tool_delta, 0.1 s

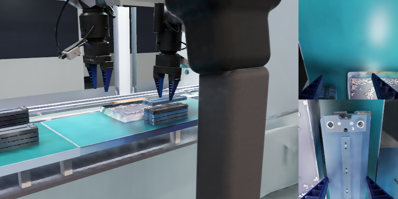R 59 212 1058, 0 100 0, 61 0 -79, 53. L -160 162 963, 1 100 0, -62 0 79, 71. Camera 298, 0 21 98, 100 0 0

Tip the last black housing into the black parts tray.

R501507513499500500487 L500500500500500500501
